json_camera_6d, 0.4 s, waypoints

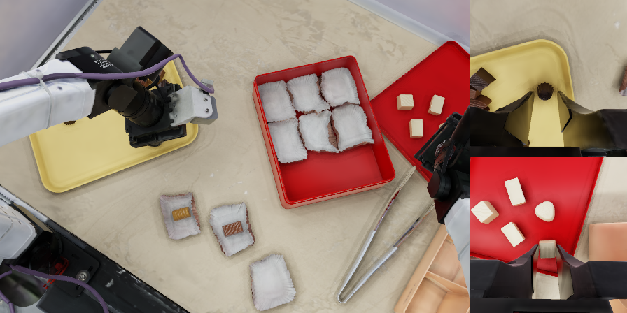R 378 -9 753, 43 -33 84, 79 59 -17, 26. L -147 -47 767, 32 23 92, 13 95 -28, 39. Camera 751, 0 -27 -96
{"right": {"position": [0.378, -0.009, 0.753], "rotation": [0.434, -0.738, -0.517, 0.790, 0.588, -0.175], "gripper": 0.026}, "left": {"position": [-0.147, -0.047, 0.767], "rotation": [0.939, -0.210, -0.273, 0.130, 0.950, -0.283], "gripper": 0.039}}

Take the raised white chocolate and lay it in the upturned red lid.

{"right": {"position": [0.378, -0.009, 0.753], "rotation": [0.434, -0.737, -0.517, 0.790, 0.588, -0.175], "gripper": 0.018}, "left": {"position": [-0.147, -0.047, 0.767], "rotation": [0.939, -0.205, -0.276, 0.123, 0.950, -0.287], "gripper": 0.037}}
